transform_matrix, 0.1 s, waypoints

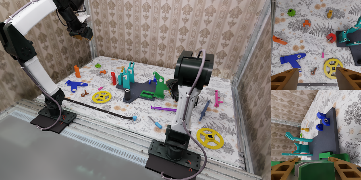R 338 -197 108, 69 67 -28, 3 -41 -91, 36. L 283 272 331, 54 0 -84, 2 -100 1, 51. Camera -405 -304 598, 76 31 -58, 38 -92 0
right matrix: 0.725 0.029 0.689 0.338 -0.619 -0.412 0.669 -0.197 0.303 -0.911 -0.280 0.108; gripper: 0.036
left matrix: 0.843 0.019 0.538 0.283 0.022 -1.000 0.001 0.272 0.537 0.011 -0.843 0.331; gripper: 0.051

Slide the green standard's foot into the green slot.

right matrix: 0.725 -0.002 0.688 0.338 -0.629 -0.408 0.662 -0.197 0.279 -0.913 -0.297 0.099; gripper: 0.000
left matrix: 0.847 0.025 0.531 0.283 0.026 -1.000 0.006 0.273 0.531 0.009 -0.847 0.331; gripper: 0.049
